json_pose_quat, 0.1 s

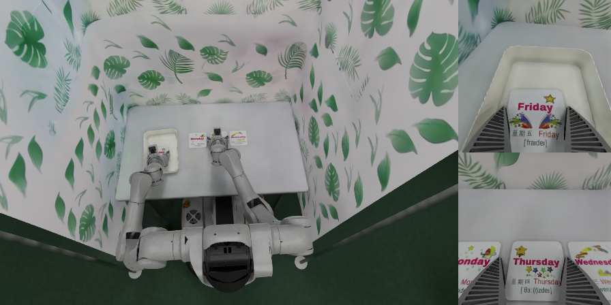R 652 21 21, 69 1 -72, 1 -100 0, 100. L 565 343 20, 67 13 -73, 18 -98 0, 94. Camera -145 5 1351, 47 -3 -88, -5 -100 1
{"right": {"position": [0.652, 0.021, 0.021], "rotation": [0.004, -0.928, -0.005, -0.372], "gripper": 0.100}, "left": {"position": [0.565, 0.343, 0.020], "rotation": [0.036, -0.925, -0.085, -0.368], "gripper": 0.094}}

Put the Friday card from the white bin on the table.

{"right": {"position": [0.654, 0.019, 0.024], "rotation": [0.004, -0.927, -0.002, -0.375]}, "left": {"rotation": [0.035, -0.926, -0.084, -0.367], "gripper": 0.087}}
